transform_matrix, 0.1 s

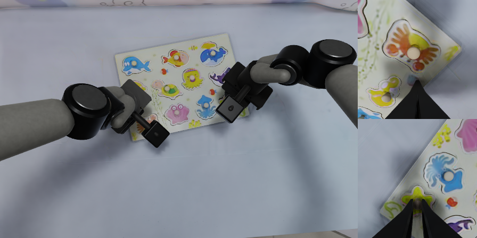R 408 -222 26, -27 24 -93, 68 73 -1, 12. L 397 23 18, 2 -1 -100, -72 70 -2, 0. Camera 292 -55 620, 14 -6 -99, -5 -100 6
right matrix: -0.679 0.685 -0.266 0.408 0.642 0.729 0.239 -0.222 0.357 -0.009 -0.934 0.026; gripper: 0.012
left matrix: -0.699 -0.715 0.017 0.397 -0.715 0.699 -0.005 0.023 -0.008 -0.016 -1.000 0.018; gripper: 0.000

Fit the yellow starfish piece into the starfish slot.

right matrix: -0.675 0.683 -0.280 0.409 0.641 0.730 0.236 -0.222 0.366 -0.020 -0.930 0.024; gripper: 0.005
